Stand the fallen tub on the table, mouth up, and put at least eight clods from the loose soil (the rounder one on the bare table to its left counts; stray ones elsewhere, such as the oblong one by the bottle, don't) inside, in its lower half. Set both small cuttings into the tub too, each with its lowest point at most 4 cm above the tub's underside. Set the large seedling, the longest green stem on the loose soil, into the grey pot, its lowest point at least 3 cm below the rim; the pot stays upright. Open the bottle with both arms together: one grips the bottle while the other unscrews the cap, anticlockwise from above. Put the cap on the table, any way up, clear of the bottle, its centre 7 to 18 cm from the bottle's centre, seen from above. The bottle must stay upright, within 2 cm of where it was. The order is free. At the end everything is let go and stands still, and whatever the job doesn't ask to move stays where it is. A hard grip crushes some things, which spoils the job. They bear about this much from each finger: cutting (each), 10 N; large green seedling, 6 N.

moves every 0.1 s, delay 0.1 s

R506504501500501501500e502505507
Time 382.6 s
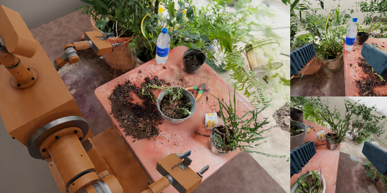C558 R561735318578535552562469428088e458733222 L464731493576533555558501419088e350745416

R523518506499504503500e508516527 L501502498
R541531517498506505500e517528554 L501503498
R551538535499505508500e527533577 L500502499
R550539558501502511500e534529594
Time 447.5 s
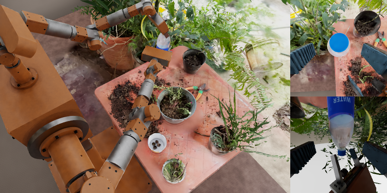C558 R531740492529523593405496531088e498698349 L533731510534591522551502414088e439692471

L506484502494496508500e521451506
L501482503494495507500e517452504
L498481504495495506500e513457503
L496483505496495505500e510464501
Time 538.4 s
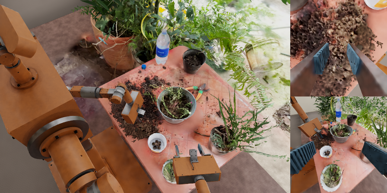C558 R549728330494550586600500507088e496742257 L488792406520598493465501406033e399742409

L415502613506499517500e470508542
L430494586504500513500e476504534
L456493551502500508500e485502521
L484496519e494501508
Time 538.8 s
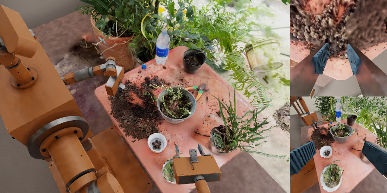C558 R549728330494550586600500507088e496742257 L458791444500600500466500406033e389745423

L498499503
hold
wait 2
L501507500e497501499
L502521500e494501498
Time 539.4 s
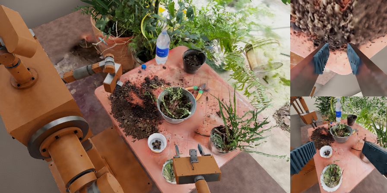C558 R549728330494550586600500507088e496742257 L458791444500600500466500406033e388745424

L501524501e493501498
L499513500e496501499
L499503500
hold
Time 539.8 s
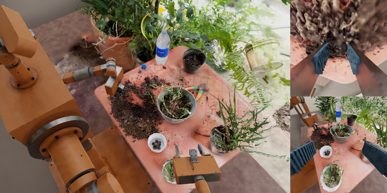C558 R549728330494550586600500507088e496742257 L459798444500600500465500406033e387745424

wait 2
L500500500500500500494
L500500500500500500494
L500500500500500500487
L500500500500500500487
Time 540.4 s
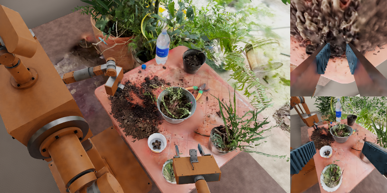C558 R549728330494550586600500507088e496742257 L459798444500600500465500406024e387745424

L500500500500500500487
L500500500500500500489
L500500500500500500492
L500500500500500500493
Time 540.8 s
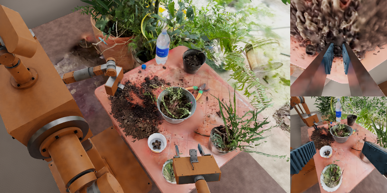C558 R549728330494550586600500507088e496742257 L459798444500600500465500406016e387745424

L500500500500500500495
L500500500500500500504
hold
hold
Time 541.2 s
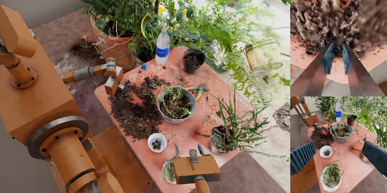C558 R549728330494550586600500507088e496742257 L459798444500600500465500406016e387745424

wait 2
L500494500
L500488500
L501486500
L501487500
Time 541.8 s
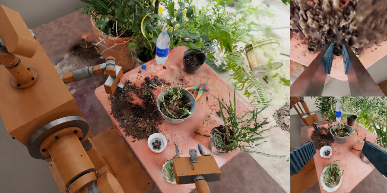C558 R549728330494550586600500507088e496742257 L458795444499600500465499406016e388745424

L501487500
L501486500
L501485500
L501486500
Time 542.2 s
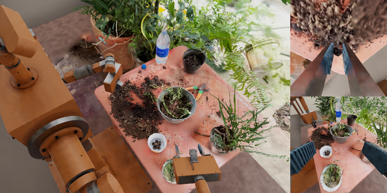C558 R549728330494550586600500507088e496742257 L458789444499600499466499406016e389745424

L501493500
hold
hold
hold
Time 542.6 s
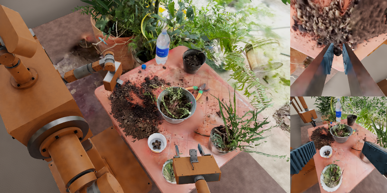C558 R549728330494550586600500507088e496742257 L458787444500600500466499406016e391744424

L508501493500500498500e502500497
L529506472500500495500e508499489
L554509442498499490500e516497480
L572507414496500486500e522495471
L579500394495501483500e527492466
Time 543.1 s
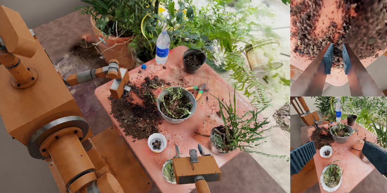C558 R549728330494550586600500507088e496742257 L480789423515599498467503406016e397743416

L578490380493501482500e528489463
L568480376491501482500e527487464
L554473385491502483500e523487468
L537474409492502486500e517489475
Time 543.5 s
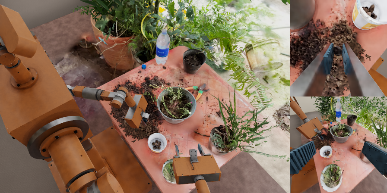C558 R549728330494550586600500507088e496742257 L510782372540590486466500406016e407739404

L520483444495502492500e510493485
L507493479498501498500e505497494
L501499496
hold
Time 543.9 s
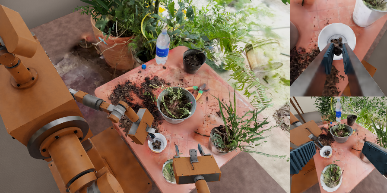C558 R549728330494550586600500507088e496742257 L514778358546587481464498407016e411737398

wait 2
L505509499e502500502
L515530497e508498506
L519545498e512496510
L513538501e510497508
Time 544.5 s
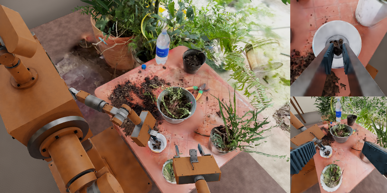C558 R549728330494550586600500507088e496742257 L519789356546587481464498407016e413736400

L505517503e504499504
L501503501
hold
hold
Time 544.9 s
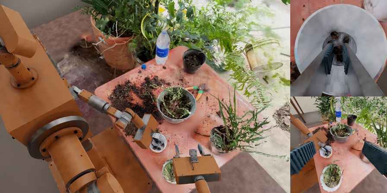C558 R549728330494550586600500507088e496742257 L521794357546587481464499407016e414735401

hold
hold
L500500500500500500514
L500500500500500500508
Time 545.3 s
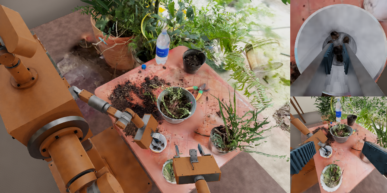C558 R549728330494550586600500507088e496742257 L521794357546587481464499407021e414735400

L499497500500500500512e494501487
L498495500500500500508e492501484
L498497497499500500505
hold
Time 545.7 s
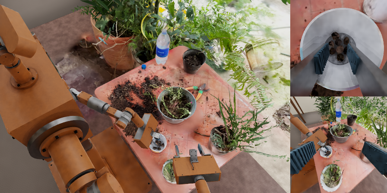C558 R549728330494550586600500507088e496742257 L520792357546587481465498406033e413735398

hold
hold
L497491501e497501498
L490470503e491503494
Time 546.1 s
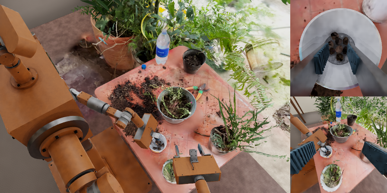C558 R549728330494550586600500507088e496742257 L520791357546587481465498407033e412736397

L483457506e487504491
L485465505e489503492
L493485502e495502497
L498497500
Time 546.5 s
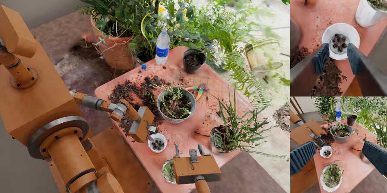C558 R549728330494550586600500507088e496742257 L515778360546587481465498406033e409737395

hold
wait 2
L498504507e498502504
L492514527500502503500e495506516
L484524553500505506500e491510532
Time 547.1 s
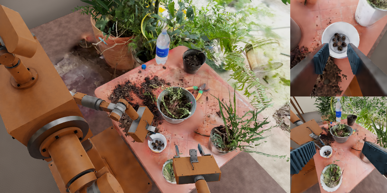C558 R549728330494550586600500507088e496742257 L513781363544587479463497407033e407738399

L480527577500506505500e486512546
L479520594499507503500e483512555
L480508601499507500500e482508559
L483495600500506497500e482504559
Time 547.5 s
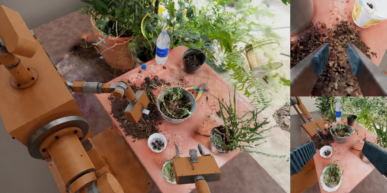C558 R549728330494550586600500507088e496742257 L504788399538589473453493412033e401742417

L485486590502506495500e484500553
L489482571502505494500e487498541
L494486544501503496500e492498525
L498494518e498499510
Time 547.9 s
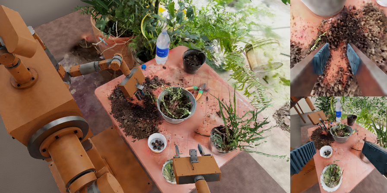C558 R549728330494550586600500507088e496742257 L499782429541587472447498415033e396742434

L500499503
hold
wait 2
L502501501501502500500e503499502
L506506504502507501500e511496506
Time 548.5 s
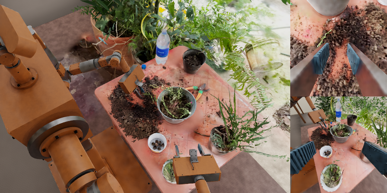C558 R549728330494550586600500507088e496742257 L499782430542587472446499416033e396741437

L512510507502513501500e521491512
L517511511502517501500e529486517
L519511514502519501500e534481520
L519507515501520501500e536478520
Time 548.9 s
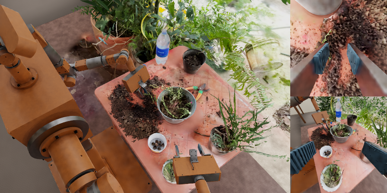C558 R549728330494550586600500507088e496742257 L504787432533588466429500430033e404737441

L518503515500519500500e535477519
L516499513499516499500e530478516
L512497510499512499500e522482513
L508497507499507499500e513488508
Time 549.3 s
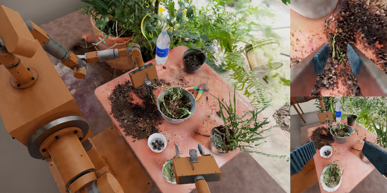C558 R549728330494550586600500507088e496742257 L510788437523588458413500451033e417729448

L504499503e505496503
hold
hold
hold
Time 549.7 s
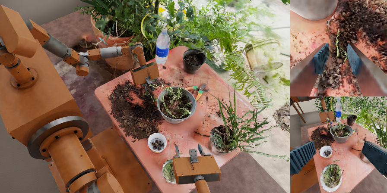C558 R549728330494550586600500507088e496742257 L512788439522587457411500454033e420726450

hold
L502503497499500499490
L505506495498500499490
L504505496498500499494
L503504496
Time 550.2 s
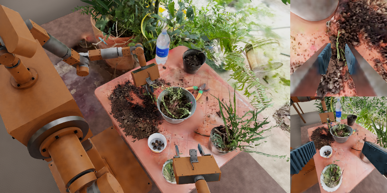C558 R549728330494550586600500507088e496742257 L513790437523586455411500454025e421726449

L503505496499501499500
L503506495
L503505496499500500500
L503505497
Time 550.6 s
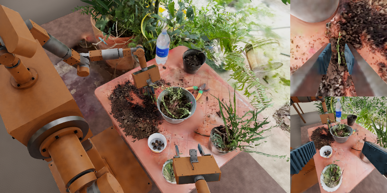C558 R549728330494550586600500507088e496742257 L514792436524585454411500455024e421726449

L503504498
L502503498
L501503497
L501503497
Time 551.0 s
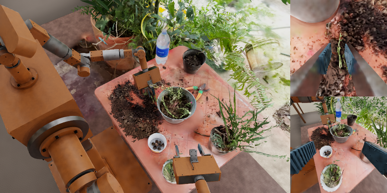C558 R549728330494550586600500507088e496742257 L516793435524585453411500455024e423725448

L501504498
L501504499
L501503498
L501503498
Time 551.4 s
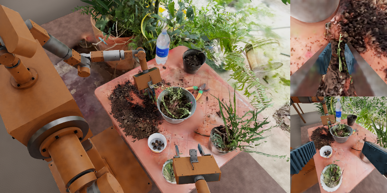C558 R549728330494550586600500507088e496742257 L516795434524585453411500455024e423725447

L501504498
L500503499
L501502498
L501503498
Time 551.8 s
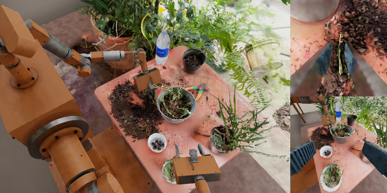C558 R549728330494550586600500507088e496742257 L516796433524585453411500454024e423725447

L501503498
L501503498
L500501499499500500483
L500500500499500500483
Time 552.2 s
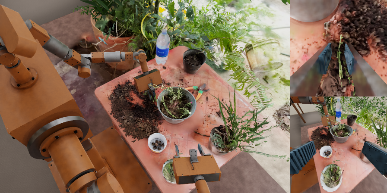C558 R549728330494550586600500507088e496742257 L517797432524585453411500455016e424725446

L500500501500500500492
hold
hold
hold
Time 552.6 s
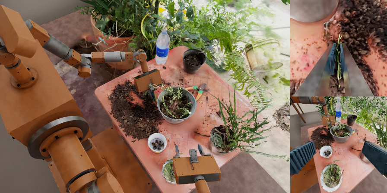C558 R549728330494550586600500507088e496742257 L517797432524585453411500455007e424725447

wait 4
L498490505e497501503
L492470516e492502508
L491467520e491502509
L496484511e495501505
L499497502
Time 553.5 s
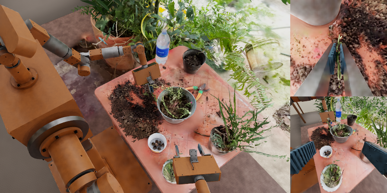C558 R549728330494550586600500507088e496742257 L514786438524585453411501455007e422725449

hold
hold
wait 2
L498500497498497500500e495504498
L491499491495490501500e482515492
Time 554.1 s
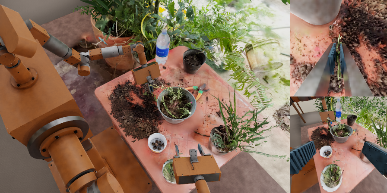C558 R549728330494550586600500507088e496742257 L514787438524585452411500454007e420726449

L482497484491483502500e467525484
L474495481488478502500e456530479
L470493483487477503500e453528477
L471493487489480503500e459522479
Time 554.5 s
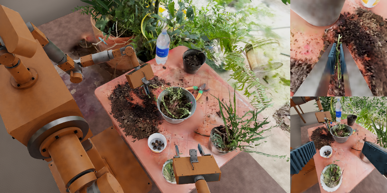C558 R549728330494550586600500507088e496742257 L505784431537577449430488430007e407736442

L480495492493487502500e473513486
L491499497497496501500e489505494
hold
hold
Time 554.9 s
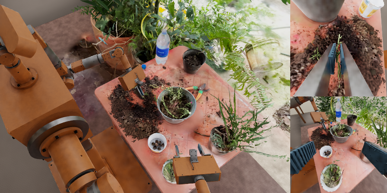C558 R549728330494550586600500507088e496742257 L499783429541575448438481424007e398740437

hold
hold
L500501493500499501500e500501494
L502505476500497503500e500504482
L505508455500493505500e500506466
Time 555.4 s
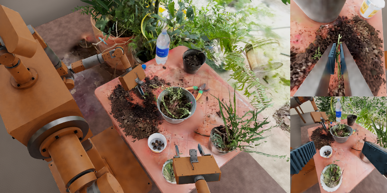C558 R549728330494550586600500507088e496742257 L500784426541576450440481422007e398741433

L508505438499491505500e500506454
L511497430498489504500e500504447
L513488432497488503500e501501446
L513481439496488501500e500498450
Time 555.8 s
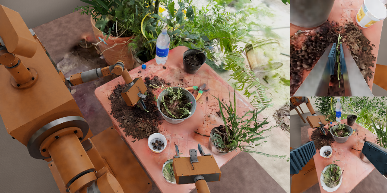C558 R549728330494550586600500507088e496742257 L505783399544578456456476414007e398743415

L512480453497490500500e500497460
L507486471498494499500e500497475
L503494489e499499490
hold
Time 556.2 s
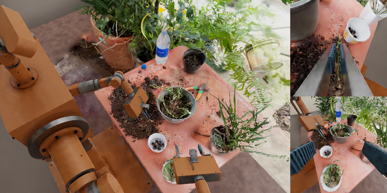C558 R549728330494550586600500507088e496742257 L508777386549576458464474411007e398742403

hold
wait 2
L504502491501500502500e505498499
L512505469504501504500e516494497
L522507447509501505500e529489494
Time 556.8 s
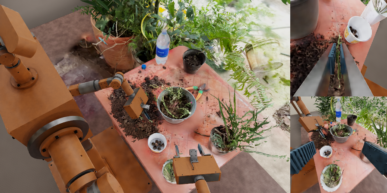C558 R549728330494550586600500507088e496742257 L510779381546579460465475410007e402740402

L526506438514501504500e537485492
L526501441516501500500e538482491
L523497455516501497500e532483492
L515496473511501496500e521488495
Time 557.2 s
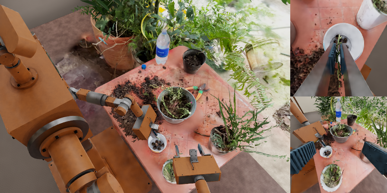C558 R549728330494550586600500507088e496742257 L520781357544587478465494406007e413735399

L507497490504501498500e508495498
hold
hold
hold
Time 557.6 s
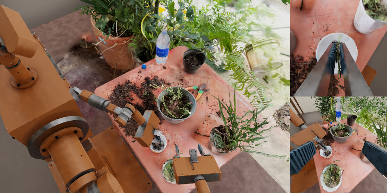C558 R549728330494550586600500507088e496742257 L522780355546587481465498406007e417733398

hold
L501513500e499501501
L503537501e496503503
L501543503e496503504
L498523503e497502502
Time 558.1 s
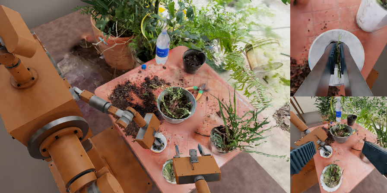C558 R549728330494550586600500507088e496742257 L523791355546587481464498407007e417733399

L499505501
hold
hold
hold
L500499500500500500511
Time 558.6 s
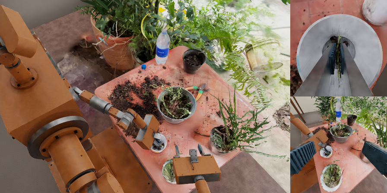C558 R549728330494550586600500507088e496742257 L523793356546587481465498407007e416734399

L500499500500500500511
L500499500500500500506
L500498500e495499487
L501495500500500500512e495499485
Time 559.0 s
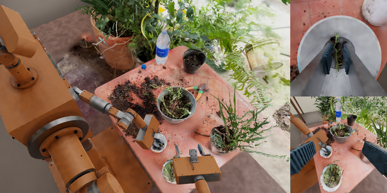C558 R549728330494550586600500507088e496742257 L523792356546587481464499407018e416734398

L499493498500499500512
L500495499500500500505
hold
hold
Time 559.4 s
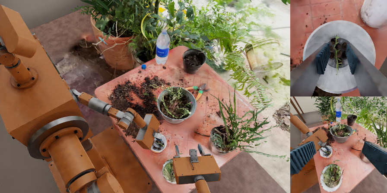C558 R549728330494550586600500507088e496742257 L523790356546587481465498406030e415734395

hold
hold
L496492501e495502498
L486475505e486505493
L477464508e479507489
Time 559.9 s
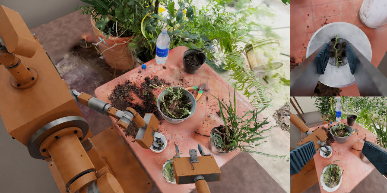C558 R549728330494550586600500507088e496742257 L521787356546587481465499406030e414734394

L479471507e482506491
L490488503e491503496
L498498501
hold
